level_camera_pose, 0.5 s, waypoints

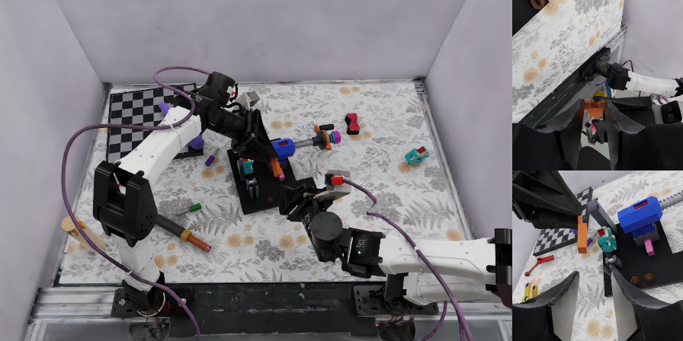R 61 741 396, -29 9 95, 82 53 20, 34. L 19 725 482, 82 58 -3, 58 -82 -1, 24. Camera 963, -2 86 51, 100 2 0
R515685349471509595582553520034 L505681370582558497558418499024

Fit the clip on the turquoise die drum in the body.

R511682354468508594580555523033 L505681371582558497558418499011
